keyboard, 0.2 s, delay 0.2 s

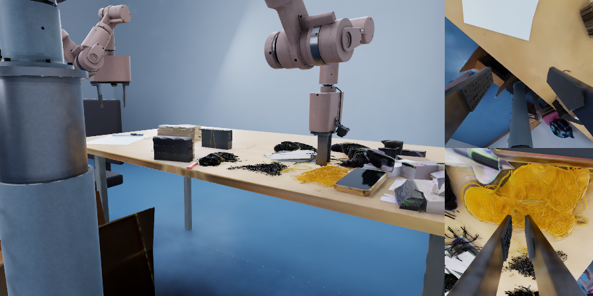R 277 177 804, 1 100 3, -59 4 -81, 17. L -429 41 1194, 1 100 3, 99 -1 10, 82. Camera 216, 0 18 98, 100 0 0

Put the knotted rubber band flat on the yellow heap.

R> a1 f1 s1 x2
